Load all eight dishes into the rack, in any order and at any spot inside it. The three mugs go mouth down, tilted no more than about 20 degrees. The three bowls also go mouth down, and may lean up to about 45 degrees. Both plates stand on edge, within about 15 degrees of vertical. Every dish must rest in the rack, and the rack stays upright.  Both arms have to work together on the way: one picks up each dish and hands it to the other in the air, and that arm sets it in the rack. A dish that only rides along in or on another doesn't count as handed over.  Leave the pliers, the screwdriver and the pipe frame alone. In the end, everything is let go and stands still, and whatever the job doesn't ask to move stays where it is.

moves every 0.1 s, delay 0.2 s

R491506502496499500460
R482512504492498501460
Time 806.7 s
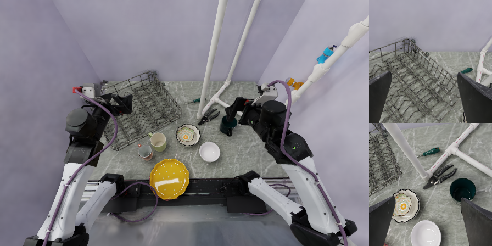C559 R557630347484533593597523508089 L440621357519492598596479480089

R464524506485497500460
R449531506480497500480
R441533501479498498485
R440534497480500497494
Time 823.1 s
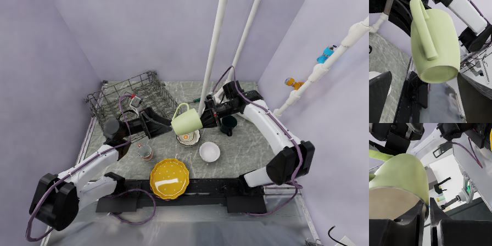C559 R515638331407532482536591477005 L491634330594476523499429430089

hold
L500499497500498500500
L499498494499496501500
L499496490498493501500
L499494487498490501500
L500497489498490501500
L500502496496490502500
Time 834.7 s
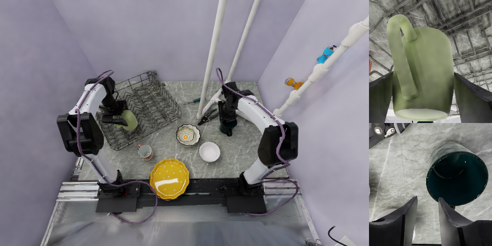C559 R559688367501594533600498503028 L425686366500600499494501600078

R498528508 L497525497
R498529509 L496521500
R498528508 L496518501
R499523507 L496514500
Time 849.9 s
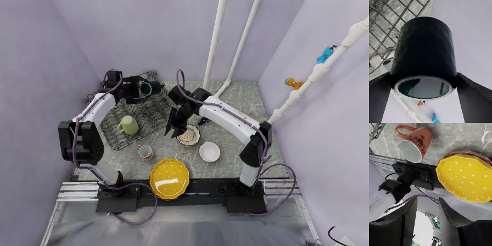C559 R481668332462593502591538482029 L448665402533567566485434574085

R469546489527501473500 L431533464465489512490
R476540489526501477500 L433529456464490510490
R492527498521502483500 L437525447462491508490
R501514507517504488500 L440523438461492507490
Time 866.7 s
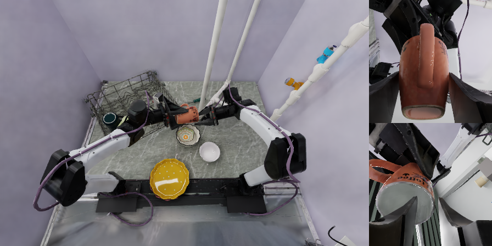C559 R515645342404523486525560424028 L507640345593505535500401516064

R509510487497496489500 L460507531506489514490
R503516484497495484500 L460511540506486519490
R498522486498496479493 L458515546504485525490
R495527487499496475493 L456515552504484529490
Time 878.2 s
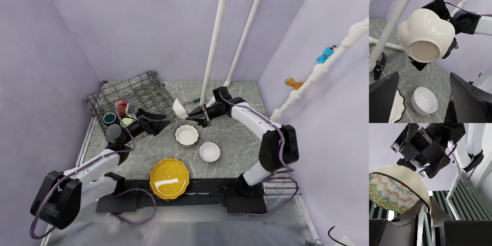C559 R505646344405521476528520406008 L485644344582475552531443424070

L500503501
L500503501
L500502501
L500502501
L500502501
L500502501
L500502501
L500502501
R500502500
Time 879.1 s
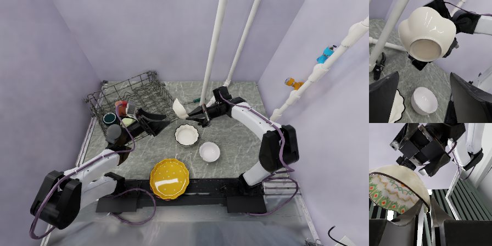C559 R505645344405520476529521407008 L485644344582475552531443424070

R500503500
R500503501
R500503500
R500503500 L504498503501501499500
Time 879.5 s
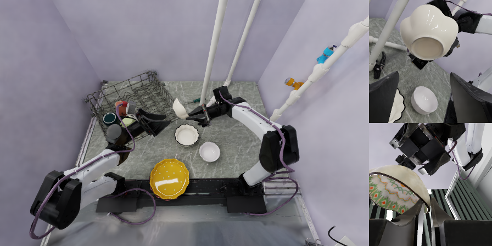C559 R505645344405520476529522407008 L485645344582475552531443424070

R500503500 L508496506
R500503500 L516491510503502498500
R500503500 L523482513506503496500
R500502500 L523472514509502495500
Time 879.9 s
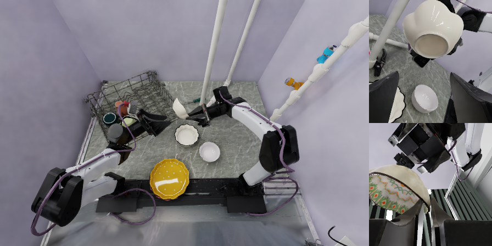C559 R505645344405520476529522407008 L486648345583478552531441426070

L520468515510500494500
L512469512509498495500
L508472509508498495500
L503477508507498496500
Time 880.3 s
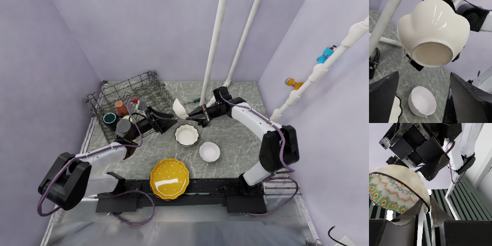C559 R505645344405520476529521407008 L493647348585478548527440424070

L502481506506498497500
L501482505506498497500
L501481504506498497500
L501481504506498497500
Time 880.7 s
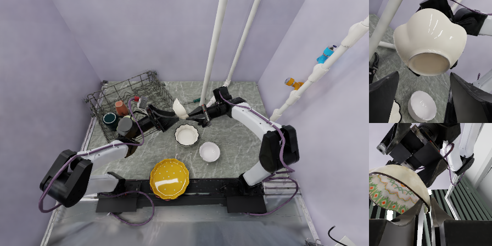C559 R505645344405521476529521407008 L495646349585476548527441424070

L501481504506498496500
L500483503505498497500
L500489502503499498500
L500495501
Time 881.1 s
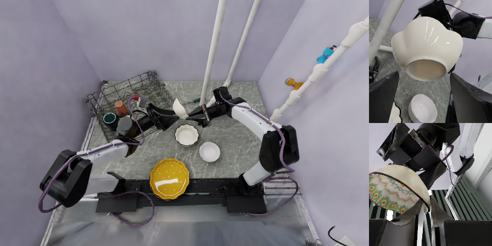C559 R505645344405521476528521407008 L495642350583473548527444422070

hold
hold
hold
hold
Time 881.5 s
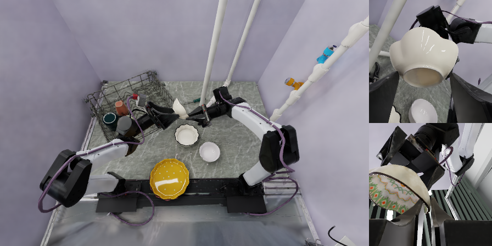C559 R505645344405521476528521407008 L495641350583472548527445421070

L499502499
L499504499
L499504499
L499504499
L499505499
L499505499
L499506499
L499506499
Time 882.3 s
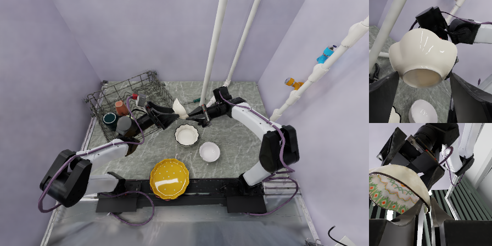C559 R505645344405521476528521407008 L495640350583471548526445421070

L499506499
L499507499
L499506499
L500505500
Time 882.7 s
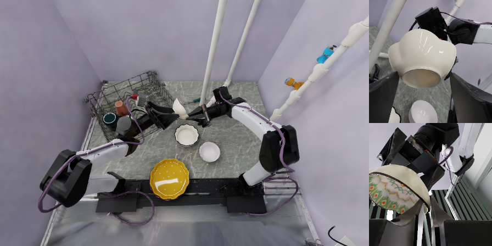C559 R505645344405521476528521407008 L495640350583471548526445421070

L500503500
hold
hold
hold
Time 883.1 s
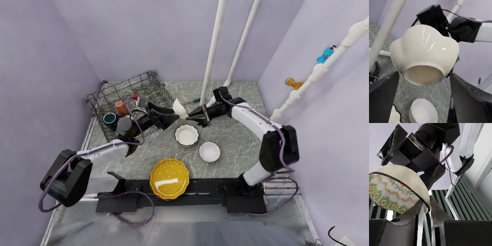C559 R505645344405521476528521407008 L495642350583472548527445421070

hold
hold
L500499500500500499460
L500499500500500499460
L500500500500500500460
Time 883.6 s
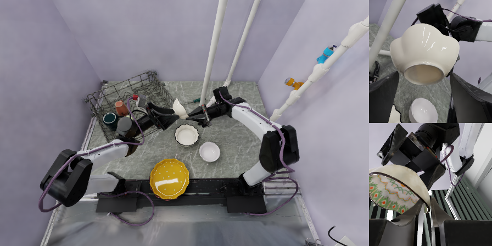C559 R505645344405521476528521406008 L495642350583472548527445421065

L500500500500500500460
L500499500500500500460
L500499500500500500460
hold
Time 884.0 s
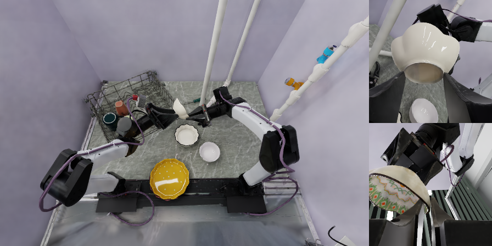C559 R505645344405521476528521406008 L494642350583471548527445421052

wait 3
R500500500500500500521
R500500500500500500522
R500500500500500500520
hold
L500498500
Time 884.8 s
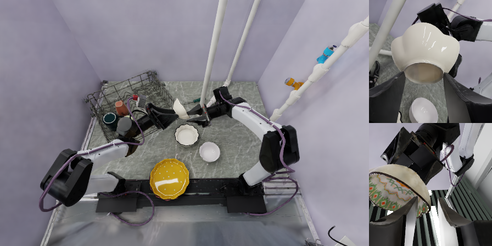C559 R505645344405521476528521407029 L495642350583472548527444421052

L500498500
L500497500
R504501502 L498498500
R508500503 L496498501
R516498505500500499500 L485500503501497501490
R522496507501500499500 L474502504502495503490
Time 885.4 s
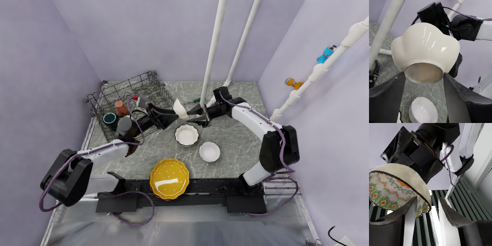C559 R506646343405521476529521407029 L495642350583472548527444421052

R522498507505499494500 L463503516503489508490
R519504503507498490500 L460503525503484512490
R512509496509496486500 L461503535504480520490
R508515494511495482500 L461504542503476526490
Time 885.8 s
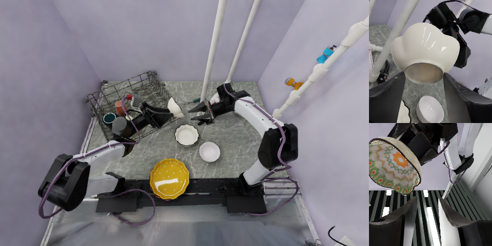C559 R510642345406525476530527408029 L485642354580475555536447423052

R507522495513495480500 L457501545503475532490
R506527497514495478500 L451501544503473535490
R508533498516495477500 L444509543500474539490
R507536498516494476500 L440515543497475541490
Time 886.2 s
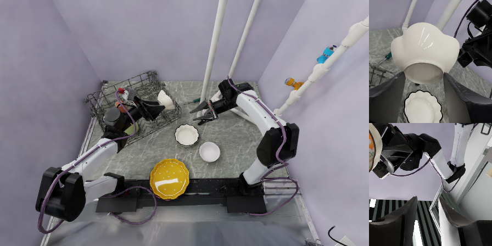C559 R512642343411540477538535414029 L474642366570491571563461433052

R509539500518493476500 L436521546495478544490
R511540502519493476500 L434524550493480545490
R513543505520493477500 L431530548490484547490
R515544507520493477500 L428530544488487548490
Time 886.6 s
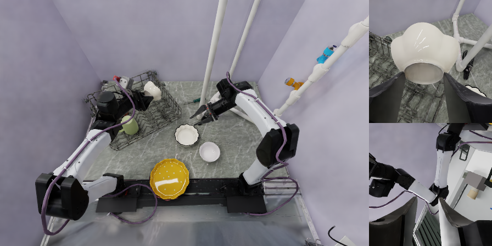C559 R513650342421557479549539422029 L459643378554511584584484448052

R516546509520493478500 L424526535486491548490
R518549510520493478500 L422522529484495548490
R519551511520493478500 L420521520481499547490
R519551513520493479500 L419522513478502547490
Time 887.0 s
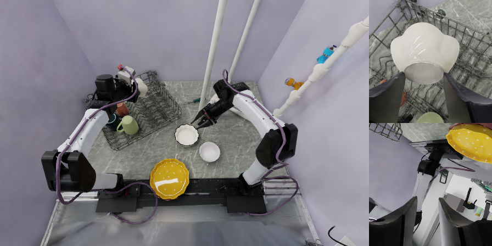C559 R516661342436575485563540433029 L436653394527543586590520462052

R519551515520493480500 L419524504475506545490
R519551517520493480500 L420524497472509544490
R520552518520494481500 L422524490468513540490
R520551518520494482500 L424523486466516537490
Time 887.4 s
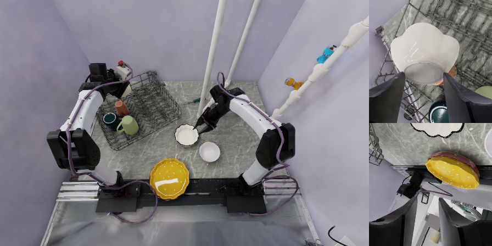C559 R520675343450586492574537443029 L412660400505567574576546454052

R520548518519494483500 L434530487465517529490
R519543518518495484500 L444538488464517522490
R517535518516495486500 L461551493466515513490
R515530516514496488500 L474559498468512505490
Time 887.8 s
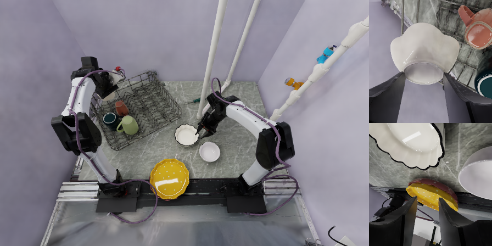C559 R524687344462592499581533451029 L393667400491583555558550435052

R513521514512497490500 L486552496475508501490
R510516512509498492500 L493540495481506499490
R508510510507499494500 L496519490488504499490
R507507508505499495500 L497501492493502500490
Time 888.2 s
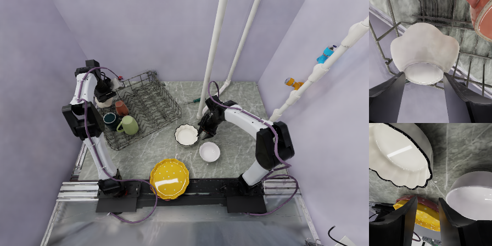C559 R526694346469595507585531457029 L385685403490594532548533419052

R507507506504500495500 L496494494497502501490
R507507505503500495500 L497495494497501501490
R507507504503500496500 L497499492496501500490
R506506503502500496500 L497500492496501500490
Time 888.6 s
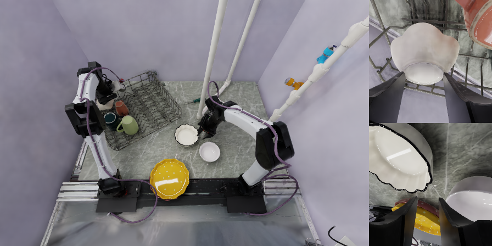C559 R527695348470595509586531459029 L385688403491596528547529416052

R504505502 L497499493497501500490
R503502502 L497500496
L498501498
L500500500
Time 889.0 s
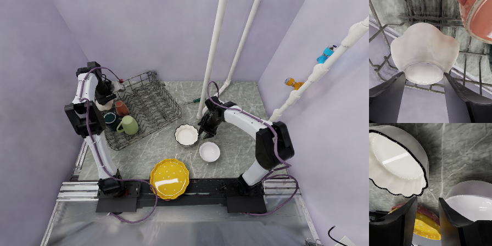C559 R528696348474596511587528460029 L384688401491596525546526415052

hold
hold
R497504499 L501504501499500500490
R494508499 L501507502498500499490
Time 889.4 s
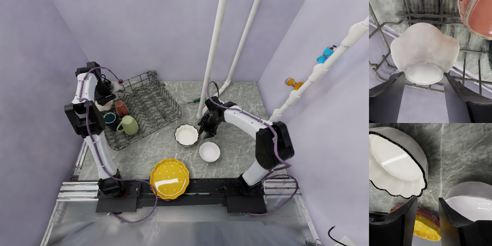C559 R528696349474596511587528460029 L384688400491597524546526415052

R490515498499501501500 L502514502495500498490
R487523497 L503520501493500497490
R488528498 L504523500492500497490
R489528501498502501500 L505523498491500497490
R490525504499503501500 L505518497492500497490
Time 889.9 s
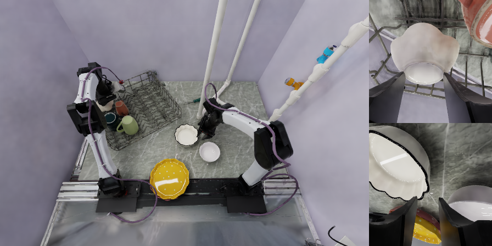C559 R526701347474596511588529462029 L383693402492598520546521414052

R491522505500503501500 L506513497494499497490
R492517503500503501500 L506508496495499497490
R494513502 L506505496496499498490
R496509502 L506503497498500498490
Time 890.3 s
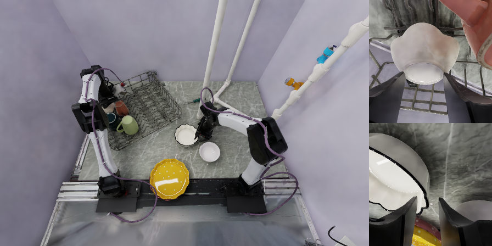C559 R524706348473596511588529461029 L383698402494599514547515413052

R498507501 L506502496
R499506499498502500500 L506502496
R500506498498502500500 L506502496
R500506498497502500500 L506502496
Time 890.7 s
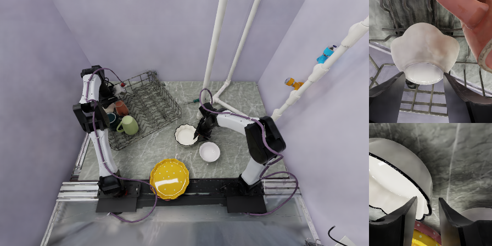C559 R523708349472595512587530462029 L383698402494599513547514413052

R500506498497502500500 L506502496
R500505498497502500500 L505500497
R500502498 L504497499
L502495500
